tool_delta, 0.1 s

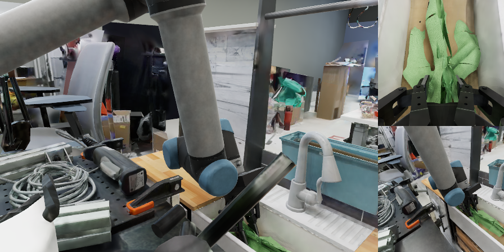R 151 450 564, 26 88 -39, -76 -5 -65, 37. Camera 505, 0 28 96, 100 0 0

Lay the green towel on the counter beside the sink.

R502499496501500500463
